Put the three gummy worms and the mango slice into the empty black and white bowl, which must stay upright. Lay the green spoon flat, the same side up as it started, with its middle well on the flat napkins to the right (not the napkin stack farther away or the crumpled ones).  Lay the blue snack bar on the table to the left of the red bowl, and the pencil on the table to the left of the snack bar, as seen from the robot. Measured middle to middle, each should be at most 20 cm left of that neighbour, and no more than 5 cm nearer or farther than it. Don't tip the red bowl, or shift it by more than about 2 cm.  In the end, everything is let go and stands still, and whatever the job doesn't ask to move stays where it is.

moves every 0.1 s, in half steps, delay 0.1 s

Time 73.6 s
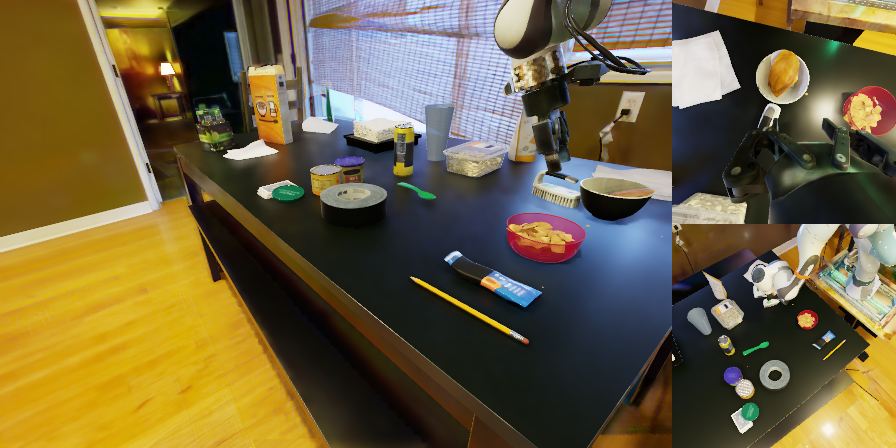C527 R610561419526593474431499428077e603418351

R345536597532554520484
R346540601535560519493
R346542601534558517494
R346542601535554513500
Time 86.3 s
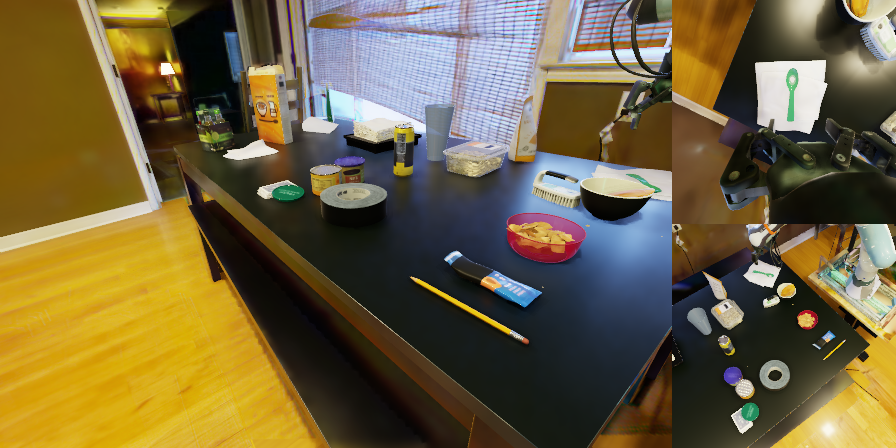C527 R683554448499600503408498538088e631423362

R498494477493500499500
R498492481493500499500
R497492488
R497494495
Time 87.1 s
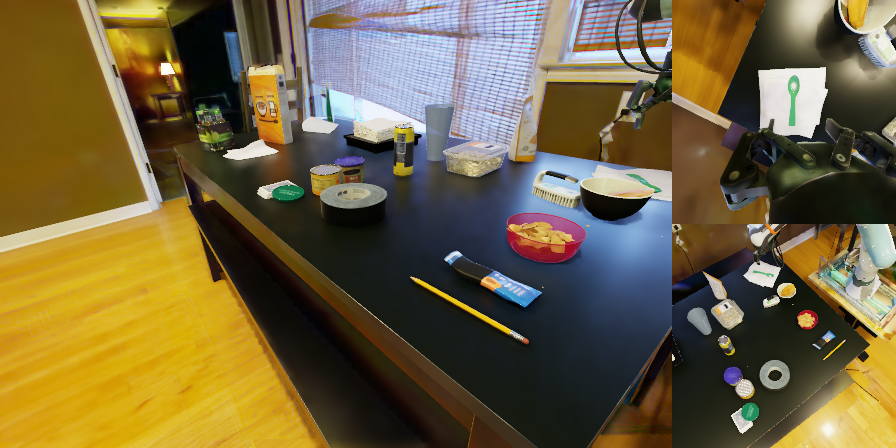C527 R682553445500600500408500538088e631422361

hold
hold
hold
hold
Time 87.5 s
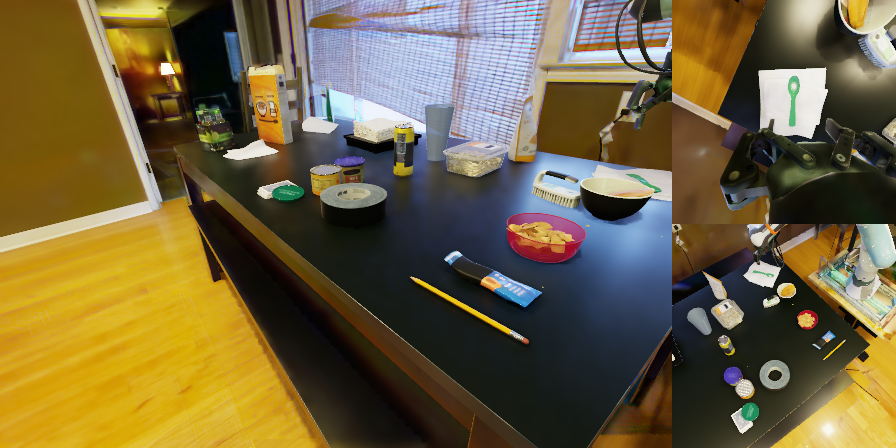C527 R682553445500600500408500538088e631422361

hold
hold
hold
hold
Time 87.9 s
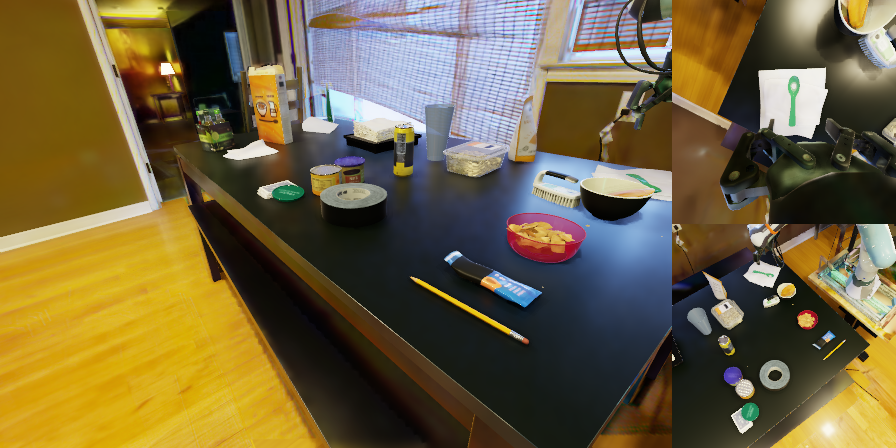C527 R682553445500600500408500538088e631422361

hold
hold
hold
hold
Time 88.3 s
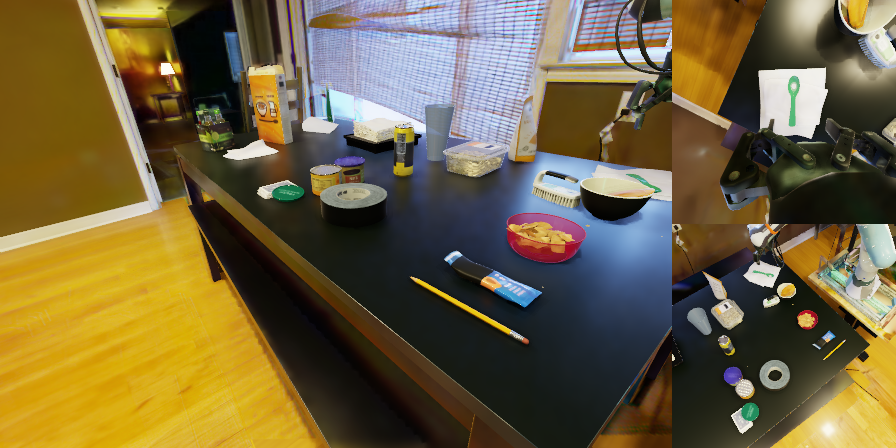C527 R682553445500600500408500538088e631422361

done
